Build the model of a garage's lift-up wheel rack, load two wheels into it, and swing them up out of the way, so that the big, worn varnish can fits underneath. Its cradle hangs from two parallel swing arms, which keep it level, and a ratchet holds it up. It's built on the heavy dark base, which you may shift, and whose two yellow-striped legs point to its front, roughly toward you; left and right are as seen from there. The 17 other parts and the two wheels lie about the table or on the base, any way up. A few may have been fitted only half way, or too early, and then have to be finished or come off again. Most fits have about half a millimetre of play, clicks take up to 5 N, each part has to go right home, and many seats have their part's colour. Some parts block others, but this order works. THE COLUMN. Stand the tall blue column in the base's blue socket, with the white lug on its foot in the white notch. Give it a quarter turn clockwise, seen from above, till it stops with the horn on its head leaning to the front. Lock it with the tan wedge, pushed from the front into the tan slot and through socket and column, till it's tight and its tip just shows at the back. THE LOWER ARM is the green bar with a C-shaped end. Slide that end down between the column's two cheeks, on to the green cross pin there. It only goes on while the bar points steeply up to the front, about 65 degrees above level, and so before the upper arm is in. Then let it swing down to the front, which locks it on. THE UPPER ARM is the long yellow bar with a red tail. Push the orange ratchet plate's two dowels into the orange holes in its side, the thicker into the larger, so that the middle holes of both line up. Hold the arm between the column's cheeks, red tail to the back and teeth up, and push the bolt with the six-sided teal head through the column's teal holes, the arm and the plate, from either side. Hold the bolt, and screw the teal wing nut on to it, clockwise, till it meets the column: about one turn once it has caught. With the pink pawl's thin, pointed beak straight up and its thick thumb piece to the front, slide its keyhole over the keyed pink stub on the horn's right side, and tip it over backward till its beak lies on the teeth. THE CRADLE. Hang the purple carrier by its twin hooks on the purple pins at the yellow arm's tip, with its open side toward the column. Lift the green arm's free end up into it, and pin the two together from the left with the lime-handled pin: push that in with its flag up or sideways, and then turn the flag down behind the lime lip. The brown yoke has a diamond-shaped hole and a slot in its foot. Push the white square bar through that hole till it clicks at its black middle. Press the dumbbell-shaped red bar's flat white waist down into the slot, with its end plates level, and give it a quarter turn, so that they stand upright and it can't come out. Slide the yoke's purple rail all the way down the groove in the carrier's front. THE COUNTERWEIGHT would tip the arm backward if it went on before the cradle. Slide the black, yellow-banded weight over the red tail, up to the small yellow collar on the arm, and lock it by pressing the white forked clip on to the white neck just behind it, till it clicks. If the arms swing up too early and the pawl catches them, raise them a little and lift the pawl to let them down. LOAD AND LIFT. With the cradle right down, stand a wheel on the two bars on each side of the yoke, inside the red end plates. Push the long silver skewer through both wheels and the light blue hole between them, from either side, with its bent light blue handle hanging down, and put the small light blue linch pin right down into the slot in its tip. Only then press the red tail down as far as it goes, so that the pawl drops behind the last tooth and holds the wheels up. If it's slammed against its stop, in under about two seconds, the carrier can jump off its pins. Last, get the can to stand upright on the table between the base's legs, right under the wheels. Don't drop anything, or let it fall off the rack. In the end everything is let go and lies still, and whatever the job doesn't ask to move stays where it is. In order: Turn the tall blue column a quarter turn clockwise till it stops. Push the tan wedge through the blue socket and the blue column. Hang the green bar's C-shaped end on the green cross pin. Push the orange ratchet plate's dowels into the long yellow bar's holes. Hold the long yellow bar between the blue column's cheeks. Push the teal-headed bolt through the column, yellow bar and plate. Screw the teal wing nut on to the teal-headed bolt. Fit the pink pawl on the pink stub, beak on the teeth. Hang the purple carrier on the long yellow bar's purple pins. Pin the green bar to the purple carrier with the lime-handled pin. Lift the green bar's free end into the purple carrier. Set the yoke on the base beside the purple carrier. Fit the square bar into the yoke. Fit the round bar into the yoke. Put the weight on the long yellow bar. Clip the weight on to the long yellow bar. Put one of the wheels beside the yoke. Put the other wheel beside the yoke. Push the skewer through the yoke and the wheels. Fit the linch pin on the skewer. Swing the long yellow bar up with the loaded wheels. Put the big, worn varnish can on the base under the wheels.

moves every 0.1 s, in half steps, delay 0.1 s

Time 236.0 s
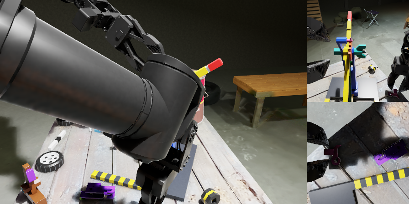C525 R498615339487599509551498586031e450503294 L506545399571563468440578520039e414463476

R498508498
R500506498
R500506498
R498506500
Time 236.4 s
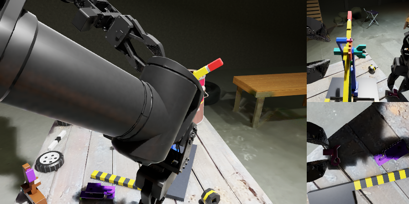C525 R498616339487599509551499586031e450504294 L506545399571563468440578520039e414463476

R498506500
R498508500
R498508500
R500506498
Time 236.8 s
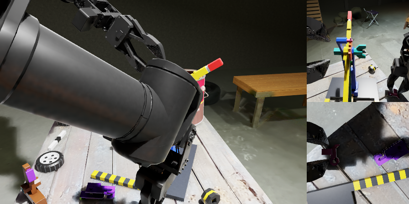C525 R498617339487599510551498586031e450504294 L506545399571563468440578520039e414463476

hold
hold
hold
hold
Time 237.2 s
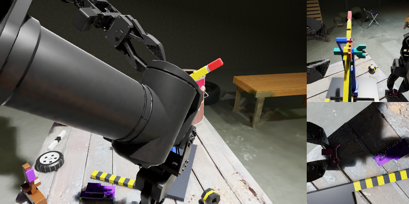C525 R498617339487599509551499586031e451505294 L506545399571563468440578520039e414463476

R500500498500498498469
R500500500500498498469
R498498500500500500478
R500498498500500500487
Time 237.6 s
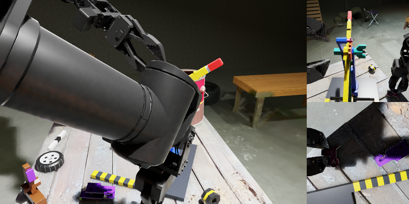C525 R498618339488599509550498586014e450505294 L506545399571563468440578520039e414463476

R500500498500500500487
R500500500500500500487
R502486500
R502474500500502500490
R504442503
R502418502
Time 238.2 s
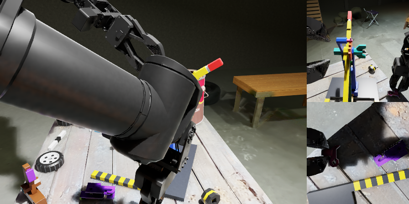C525 R497614338487599509551499586014e450503293 L506545399571563468440578520039e414463476

R505440505
R505476505
hold
hold
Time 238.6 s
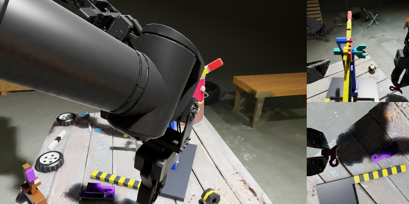C525 R498605339488599509551498586014e449497290 L506545399571563468440578520039e414463476

hold
R500496502500496500490e500498502
R501488506497488493490e500490502
R506476511495474485490e500476500
R505462524494462478490e498464500
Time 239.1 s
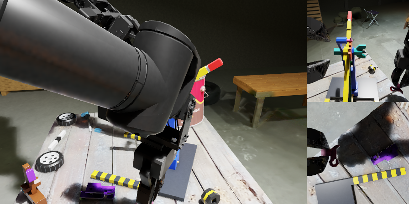C525 R498604339490599507546498589014e449496290 L506545399571563468440578520039e414463476

R509450526491452474490e496454499
R509440533490444469490e494448499
R508430539489436465490e490440498
R505424544490432461490e486436497
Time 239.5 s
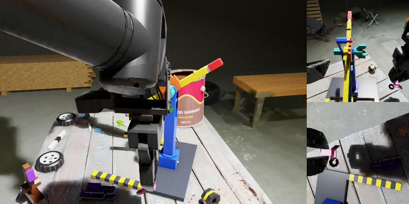C525 R499594344508600500511499599014e448487289 L506545399571563468440578520039e414463476

R502420547490432461490e483436494
R496418548488432461490e479440494
R492420549490434461490e477442493
R486426546489438465490e477446495
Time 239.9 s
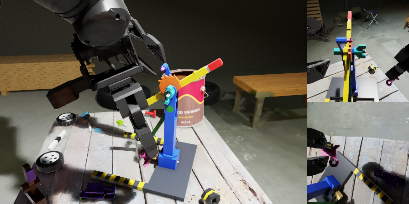C525 R500579354536593503465511593014e445475289 L506545399571563468440578520039e414463476

R484434539488446469490e478454495
R484444536491456474490e480462496
R484458529494468480490e484472497
R490474516496480489490e490484498
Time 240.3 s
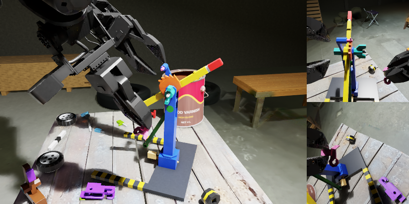C525 R497568361551585511440525576014e441467288 L506545399571563468440578520039e414463476

R497490505499492496490e496492499
R502496500
hold
hold
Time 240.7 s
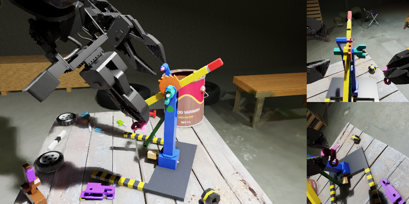C525 R496565363553583514435529570014e440465287 L506545399571563468440578520039e414463476

hold
R504498499e500498502
R509498494497498495490e500498502
R521498488494496491490e502500502
R530500484491494486490e503500505
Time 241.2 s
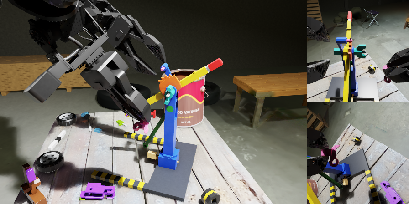C525 R497565362555582514435532569014e439465287 L506545399571563468440578520039e414463476

R538500477488494481490e503500507
R545498473484492478490e505500507
R549494471483490476490e505500507
R555490471481488472490e505500507
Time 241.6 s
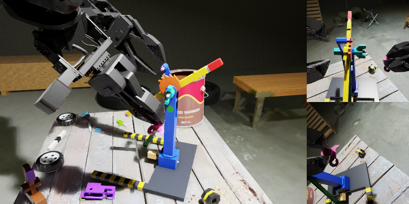C525 R505564358565576511437545563014e440465288 L506545399571563468440578520039e414463476

R557484471482488470490e505502507
R556480475480486467490e505500507
R555474481479482465490e504500509
R552470486477480464490e504500509
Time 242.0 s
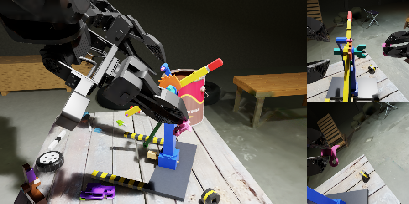C525 R519559353581558509446569548014e441465289 L506545399571563468440578520039e414463476

R546466493477478462490e505500507
R540462502479474463490e505500507
R531464509479472463490e505500507
R523460517479472463490e504500509
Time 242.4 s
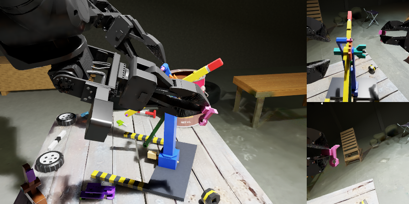C525 R528550353592535517461588528014e441465291 L506545399571563468440578520039e414463476

R513462527479470463490e504500511
R501466535481468465490e504500509
R488472538482466468490e504500509
R477478542484464470490e503500507
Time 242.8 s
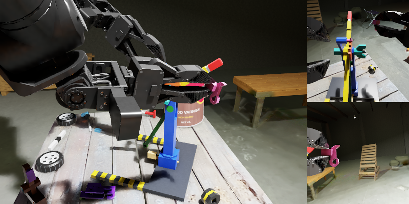C525 R531542358593515533481598510014e442465293 L506545399571563468440578520039e414463476

R469482542483464472490e503500507
R460486543485464474490e502498509
R452490543487464475490e502498509
R447494540488464477490e502500509
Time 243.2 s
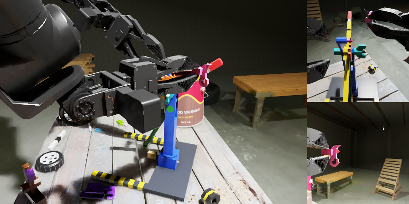C525 R525537368583500556501600497014e443465294 L506545399571563468440578520039e414463476

R443502537490466481490e503500507
R442506531489468485490e503500507
R441508526491470486490e501498506
R444508521492472488490e503500507
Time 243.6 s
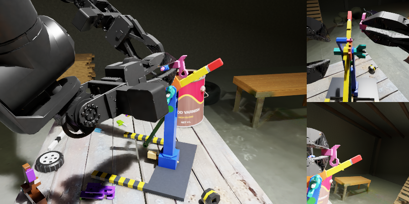C525 R512535377564494577519598492014e443465295 L506545399571563468440578520039e414463476

R449510518494476491490e501500504
R456510513495480493490e501500504
R463510511497484495490e501500504
R472510506496488497490e502500502
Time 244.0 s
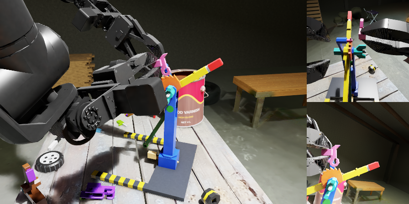C525 R502536380550492586528596493014e443464296 L506545399571563468440578520039e414463476

R483508503498492500490e500500502
R492504500e500500502
hold
hold
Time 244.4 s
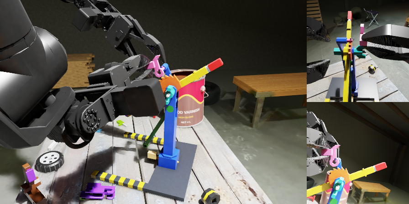C525 R499537381546493589528596493014e443464296 L506545399571563468440578520039e414463476

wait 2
R503500507e503500507
R508500520498496500490e505500513
R509500526e505500515
R505500515e504500509
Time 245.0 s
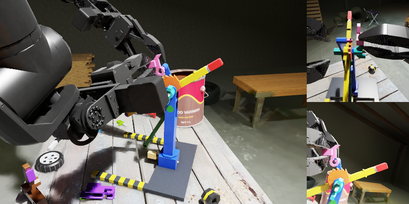C525 R500537383544494590529596493014e444464298 L506545399571563468440578520039e414463476

R501502504
hold
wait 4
R500504502500498502490
R500504502
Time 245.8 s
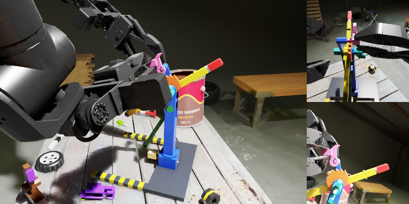C525 R500537384544494590528596493014e444464299 L506545399571563468440578520039e414463476

R502502502e505488536
R501502504e505484544
R501502506
R502498502
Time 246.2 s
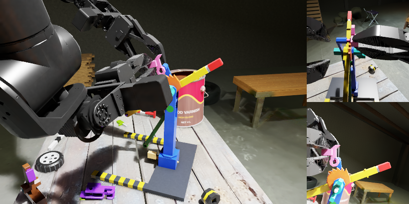C525 R500538385543494590528596493014e445463304 L506545399571563468440578520039e414463476

R501496504
R501496504e500492518
R503496507e500492520
R503498507
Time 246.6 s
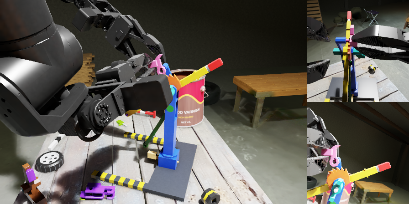C525 R500538386543494590528596493014e445463306 L506545399571563468440578520039e414463476

R501498504
R501496504
R503498507
R503498507
R500500500
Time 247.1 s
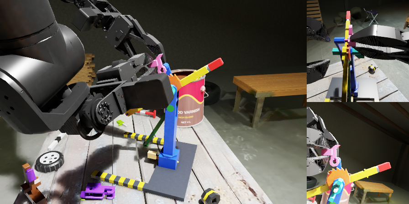C525 R501538386543494590528596493014e446462307 L506545399571563468440578520039e414463476

R500500500
R500500500
hold
R500496500
R500494500
R500496500
R500496500
R500496500
R500496500
R500496500
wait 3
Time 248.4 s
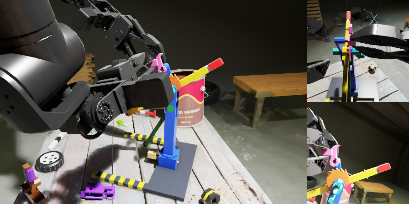C525 R501537386543494590528596493014e445462307 L506545399571563468440578520039e414463476

R500500502
hold
hold
hold
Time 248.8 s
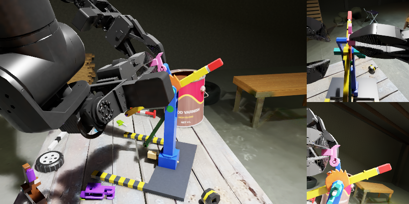C525 R501537387543494590528596493014e445462307 L506545399571563468440578520039e414463476

hold
hold
R500500502
R499502504
R500502502
R500500502
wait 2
R500502502498502500490
R502502502
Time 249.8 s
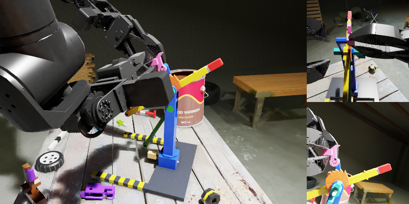C525 R501537387543494590528596493014e445462307 L506545399571563468440578520039e414463476

R501502504
R503502505
R503502505
R501502504
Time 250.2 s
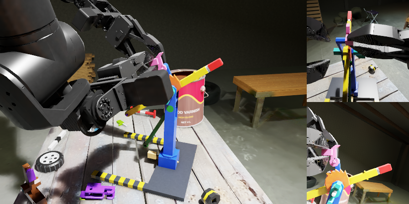C525 R501537388544495590528596492014e445462308 L506545399571563468440578520039e414463476

R501502504
R501502504
hold
hold
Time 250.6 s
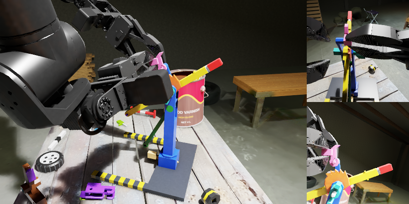C525 R501537388544495590528596492014e446462308 L506545399571563468440578520039e414463476

hold
hold
R504498499505500515490
R507496497510500529490
R507494495511500535490
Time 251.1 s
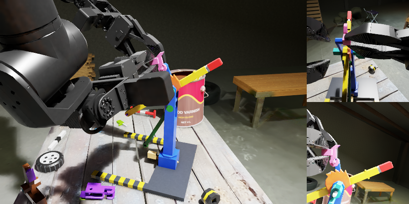C525 R501537389544495590521598495014e445462307 L506545399571563468440578520039e414463476

R507494495511500535490
R509494496511500535490
R509496496511502535490
R509496496509502535490
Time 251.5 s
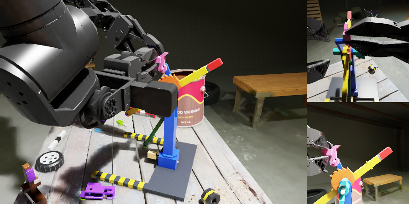C525 R503535388544499590496600504014e444461302 L506545399571563468440578520039e414463476

R507496495509500535490
R507496495511500533490
R509498494511500533490
R509498496513500535490
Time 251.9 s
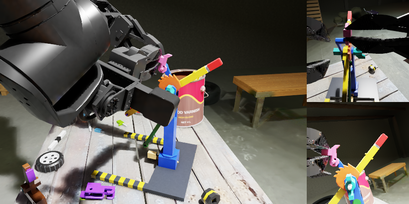C525 R504535388544503590471595511014e443462297 L506545399571563468440578520039e414463476

R509498496511500535490
R509500496511500533490
R509500494511500533490
R509502494513500535490
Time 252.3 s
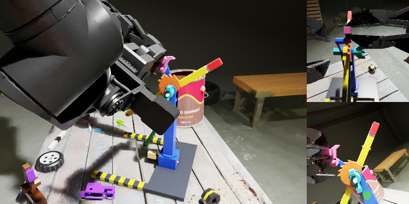C525 R506534387543507590448583518014e443465294 L506545399571563468440578520039e414463476

R509502494513500535490
R509502494511502533490
R509502496511500533490
R509504496511500535490
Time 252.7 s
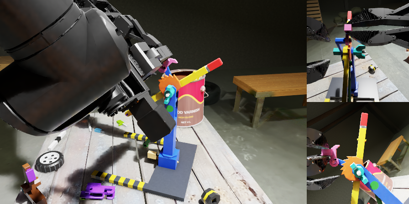C525 R508534387541509591431568525014e443468292 L506545399571563468440578520039e414463476

R509504494511500533490
R505502495508500520490
R503504496506502518490
R505504497507502524490
